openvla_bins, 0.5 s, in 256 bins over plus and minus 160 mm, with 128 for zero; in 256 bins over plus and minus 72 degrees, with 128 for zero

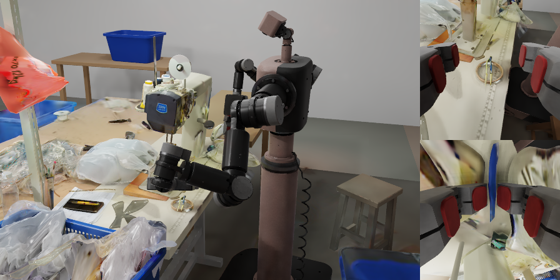R 113 20 2368, -11 99 5, 56 10 -82, 14. L -114 163 1640, 5 10 99, 100 4 -5, 106. Camera 847, 0 -94 -34

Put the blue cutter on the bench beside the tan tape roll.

129 121 126 128 128 128 31 128 128 128 128 128 128 255
